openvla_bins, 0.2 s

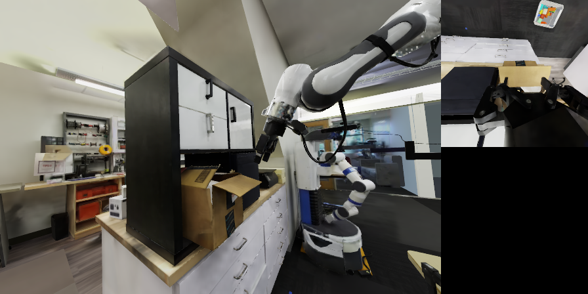R 153 58 530, -30 93 20, -58 -1 -82, 88. Camera 370, -5 -100 5

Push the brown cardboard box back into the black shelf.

done
